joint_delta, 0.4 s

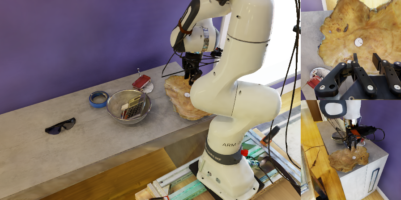R joints -48 11 22 -146 0 157 -108, 414 -185 117, 3 7 -100, -99 13 -2, 38. Camera -431 562 1032, 62 -39 -68, -53 -85 0

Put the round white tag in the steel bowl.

R357640591525635581291499
